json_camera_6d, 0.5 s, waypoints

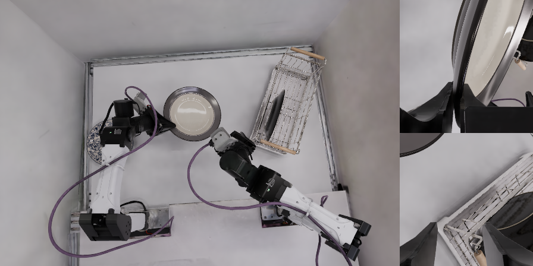R 129 17 753, -15 -68 71, 67 -60 -43, 41. L -108 -31 812, 65 -26 71, 56 -46 -69, 6. Camera 1031, 0 -17 -98
{"right": {"position": [0.129, 0.017, 0.753], "rotation": [-0.726, -0.414, -0.550, 0.671, -0.602, -0.433], "gripper": 0.041}, "left": {"position": [-0.108, -0.031, 0.812], "rotation": [-0.507, -0.848, 0.156, 0.561, -0.462, -0.687], "gripper": 0.006}}

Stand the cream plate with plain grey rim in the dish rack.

{"right": {"position": [0.059, 0.031, 0.751], "rotation": [-0.940, 0.006, -0.341, 0.258, -0.642, -0.722], "gripper": 0.042}, "left": {"position": [-0.105, -0.040, 0.786], "rotation": [-0.504, -0.858, 0.094, 0.537, -0.397, -0.744], "gripper": 0.000}}
